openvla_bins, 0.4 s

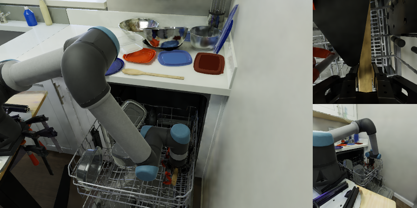R 94 327 953, 0 76 65, 95 21 -25, 20. Camera 521, -1 -76 -65

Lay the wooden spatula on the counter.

126 127 128 124 134 120 0
